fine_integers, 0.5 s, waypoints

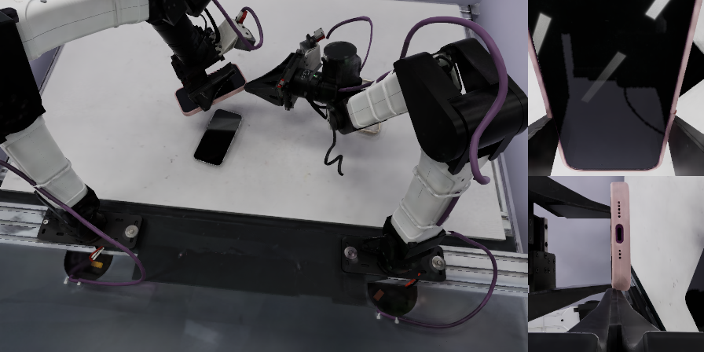R 304 8 135, 34 92 -19, -2 -20 -98, 0. L 291 113 119, 8 -31 -95, -86 -51 9, 75. Camera -149 -63 699, 41 4 -91, 10 -99 0
30444,779,13505,-17533,2682,-2934,0,29079,11320,11889,25242,-14098,3247,7518

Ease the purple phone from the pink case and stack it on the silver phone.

30820,1051,14398,-17236,2715,-3093,0,29186,11410,11788,25264,-14139,3241,3410
